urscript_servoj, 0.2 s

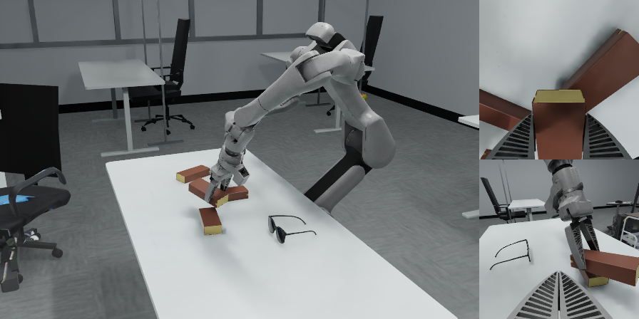R joints -75 -44 0 -118 24 -8 54, 367 -41 154, 28 90 -34, 95 -30 -1, 0. L joints -58 43 140 -106 89 -23 9, 490 66 96, 15 -45 -88, 87 48 -10, 74. Camera 983 1685 861, -32 -88 -34, -94 35 0
servoj([-1.3143, -0.7733, -0.0039, -2.0558, 0.4104, -0.1336, 0.9430]) # right
rq_move(255) # right
servoj([-1.0118, 0.7569, 2.4399, -1.8486, 1.5517, -0.4006, 0.1512]) # left
rq_move(99) # left

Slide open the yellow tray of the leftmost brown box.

servoj([-1.3117, -0.7726, -0.0047, -2.0559, 0.4057, -0.1326, 0.9415]) # right
servoj([-1.0263, 0.8368, 2.4631, -1.8521, 1.8333, -0.3162, 0.3698]) # left
rq_move(138) # left
